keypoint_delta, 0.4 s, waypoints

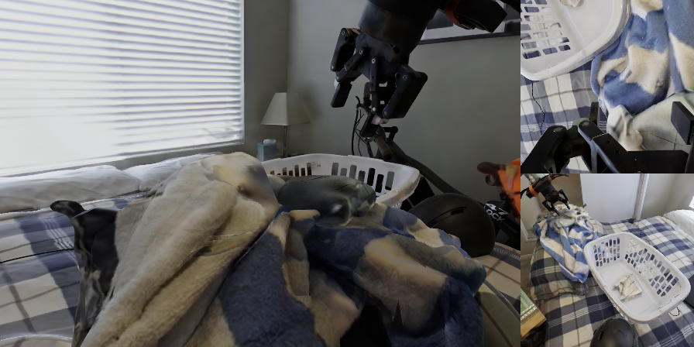R 129 43 482, -19 88 43, 39 47 -79, 70. Camera 484, 0 25 97, 100 -1 0

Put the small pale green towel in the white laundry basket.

R493512363461504468489498494
